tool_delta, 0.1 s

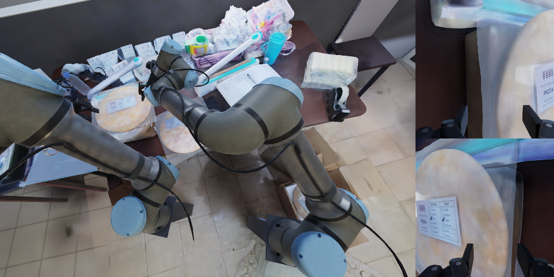R -362 647 508, -62 76 -20, 73 65 23, 57. L -629 636 423, 48 87 16, 83 -50 26, 70. Camera 749, -7 92 39, 100 8 0

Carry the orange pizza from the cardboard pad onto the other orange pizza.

R501500503500500500501 L500500505500499500499
